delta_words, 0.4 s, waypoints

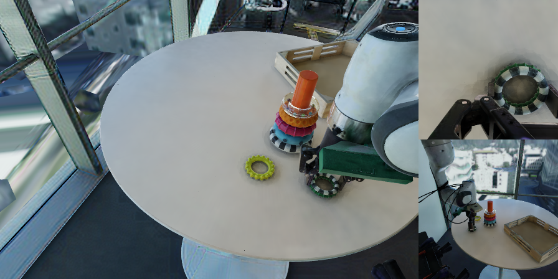R 254 514 365, 0 100 -1, -98 0 20, 62. Camera 524, 0 72 70, 100 0 0

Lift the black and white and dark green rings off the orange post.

R left 6 down 1 away 8 tipaway 1 close 40
